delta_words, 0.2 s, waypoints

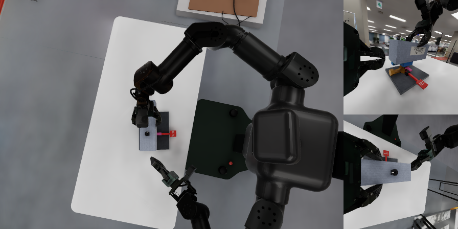R -113 1025 49, 0 85 -53, -100 0 -1, 78. L -95 1073 -118, -69 30 66, 33 94 -7, 0. Camera 1193, 1 99 11, 100 -1 0

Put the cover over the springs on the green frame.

R tipaway 0 close 36 L right 0
